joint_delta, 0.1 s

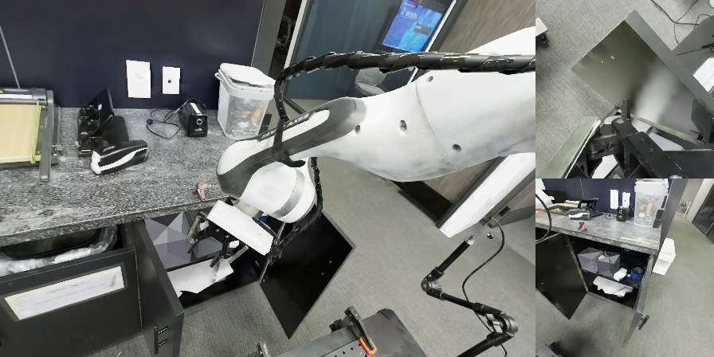R joints -2 29 19 -119 34 145 16, 552 242 26, -6 47 -88, 50 78 38, 60. Camera 185 362 566, 69 -43 -58, -36 -90 24

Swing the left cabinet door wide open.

done
